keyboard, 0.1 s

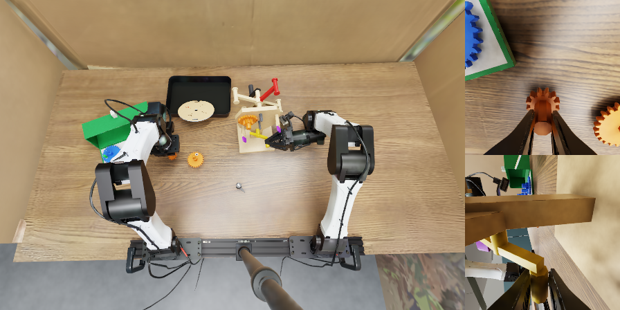R 124 830 336, -97 23 -8, 23 97 2, 15. L -245 849 305, 0 100 1, 100 0 9, 16. Camera 893, -1 94 33, 100 1 0

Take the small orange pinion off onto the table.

R> x15 L> f2 x15
